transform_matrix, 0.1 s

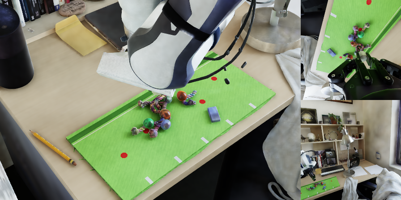R 475 280 94, 24 -2 -97, 22 98 3, 23. Camera -151 173 701, 69 13 -71, 18 -98 -1
matrix: -0.946 0.217 0.242 0.475 0.218 0.976 -0.025 0.280 -0.241 0.029 -0.970 0.094; gripper: 0.023

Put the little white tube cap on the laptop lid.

matrix: -0.959 0.123 0.256 0.521 0.121 0.992 -0.024 0.281 -0.257 0.008 -0.966 0.087; gripper: 0.000
